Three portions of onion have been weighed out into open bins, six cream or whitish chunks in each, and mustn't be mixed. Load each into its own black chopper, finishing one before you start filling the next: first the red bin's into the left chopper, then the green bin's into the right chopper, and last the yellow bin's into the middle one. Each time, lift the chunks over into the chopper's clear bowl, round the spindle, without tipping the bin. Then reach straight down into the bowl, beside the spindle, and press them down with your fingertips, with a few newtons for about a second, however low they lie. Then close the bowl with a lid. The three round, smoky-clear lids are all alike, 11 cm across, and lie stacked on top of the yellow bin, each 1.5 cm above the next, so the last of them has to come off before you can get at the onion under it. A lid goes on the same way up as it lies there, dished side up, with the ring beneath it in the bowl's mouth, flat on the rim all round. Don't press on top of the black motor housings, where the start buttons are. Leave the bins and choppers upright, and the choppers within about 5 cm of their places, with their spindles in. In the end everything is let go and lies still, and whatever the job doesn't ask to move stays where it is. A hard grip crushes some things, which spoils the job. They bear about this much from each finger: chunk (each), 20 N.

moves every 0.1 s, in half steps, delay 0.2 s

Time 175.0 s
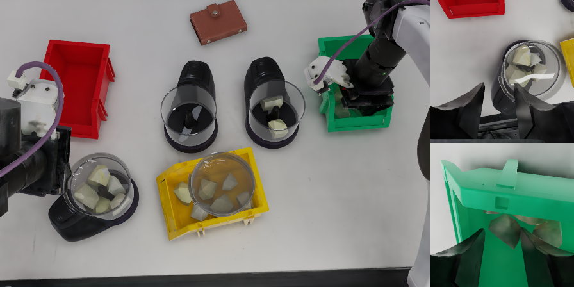C569 R568717353477596482480514597048 L435679309510581557599499483040

R498506504500500500492
R498506504500500500492
R500504504500500500492
R498504502500500500492
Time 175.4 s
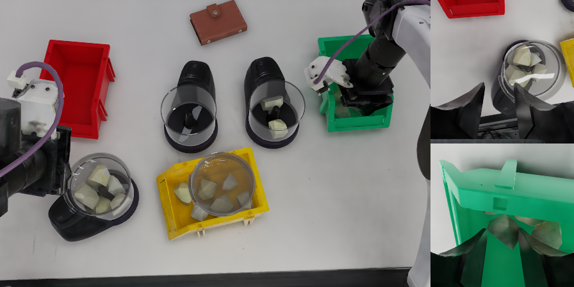C569 R568717353477596482480514597040 L435679309510581557599499483040

R498504500500500500495
R500504498500500500495
R500502498500500500506
hold
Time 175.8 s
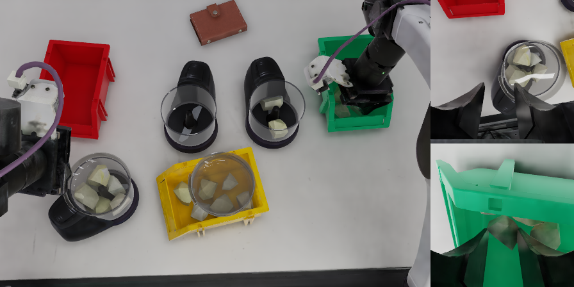C569 R568717354477596482480513597039 L435679309510581557599499483040

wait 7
R496490502502498500500
R490478503504498500500
R486452507512496501500
R481426511518496501500
R475388512528494504500
R469354512534492504500
R462314504536490506500
R458292491530490508500
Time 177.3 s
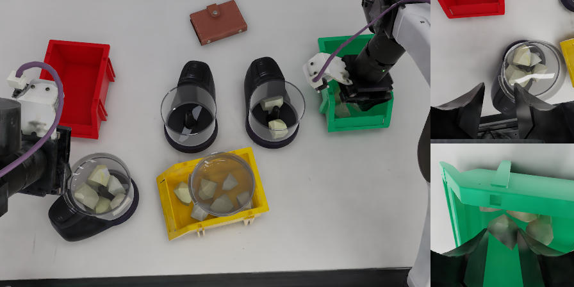C569 R567712355476596487479508597039 L435679309510581557599499483040

R416324468527478520500
R377368446524466530500
R347424422518456537500
R329456425515452541500
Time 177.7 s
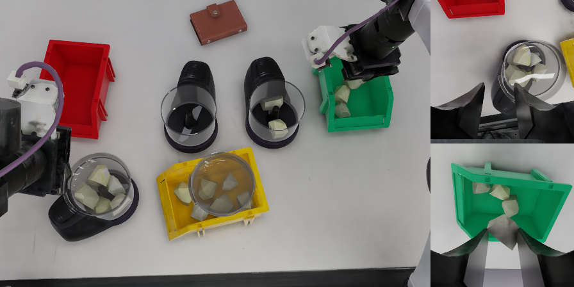C569 R559688357471596503473489596039 L435679309510581557599499483040

R331472445515454543500
R336476459517456543500
R365484473514464537500
R393492481512472531500
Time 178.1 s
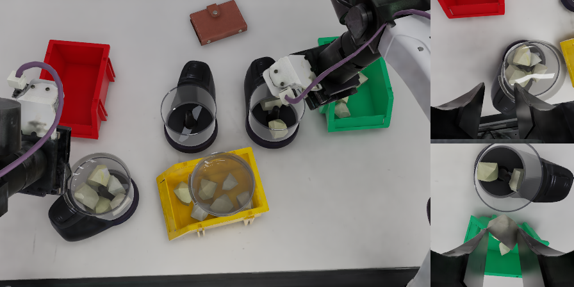C569 R535685344456590496454482587039 L435679309510581557599499483040

R432492494507482522500
R462500502503490514500
R478494505503494508500
R484496505502496506500
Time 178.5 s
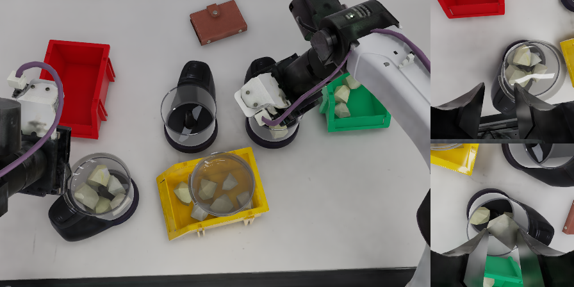C569 R521687340447584491446475580039 L435679309510581557599499483040

R488494503
R488492501
R488492501
R490490501
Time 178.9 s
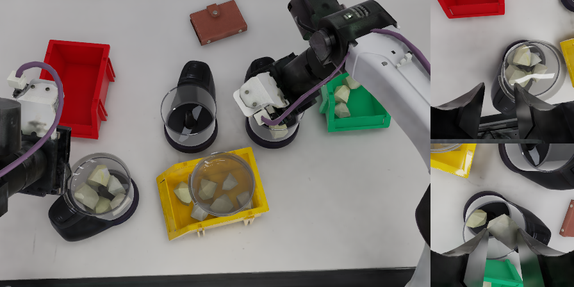C569 R520688341446583491446474580039 L435679309510581557599499483040

R490492501
R492492501
R494492502
R494492504
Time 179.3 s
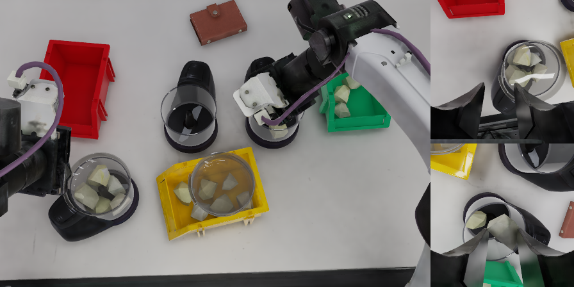C569 R519688340445583490446473579039 L435679309510581557599499483040

R496492504
R498494504
hold
hold
